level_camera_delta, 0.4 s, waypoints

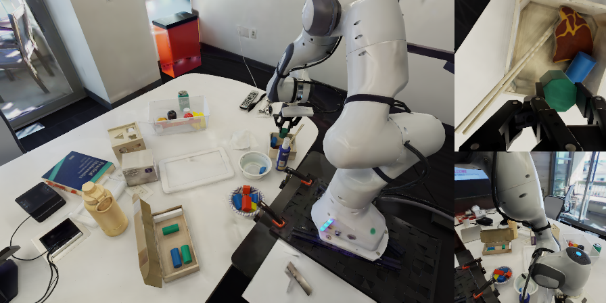R 286 798 924, -2 100 -6, -100 -2 -6, 39. Camera 904, 0 72 70, 100 0 0

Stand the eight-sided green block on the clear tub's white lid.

R504494489497499497461
